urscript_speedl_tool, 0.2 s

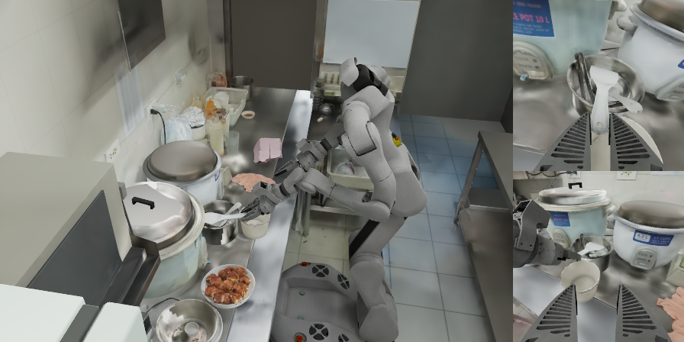R 109 1180 1660, -78 58 -23, -29 -1 96, 73. L -55 1274 1518, -70 70 16, 4 -19 98, 32. Camera 1402, 0 56 83, 100 0 0

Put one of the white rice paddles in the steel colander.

speedl(in_tool([0.000, 0.000, 0.000, 0.00, 0.00, 0.00]), a=5) # right
rq_move(97) # right
speedl(in_tool([0.000, 0.000, 0.000, 0.00, 0.00, 0.00]), a=5) # left
rq_move(200) # left
